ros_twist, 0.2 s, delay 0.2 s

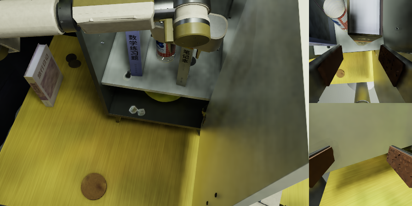R 292 -204 192, 26 96 -6, 95 -27 -18, 84. L 517 -22 543, 34 -2 -94, -8 -100 0, 58. Camera 71 -28 1107, 45 8 -89, 18 -98 0

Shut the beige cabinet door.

right_twist: {linear: {x: 0.000, y: 0.000, z: 0.000}, angular: {x: 0.00, y: 0.00, z: 0.00}}
right_gripper: {position: 0.084}
left_twist: {linear: {x: -0.103, y: 0.260, z: 0.018}, angular: {x: 0.00, y: 0.00, z: 0.07}}
left_gripper: {position: 0.058}
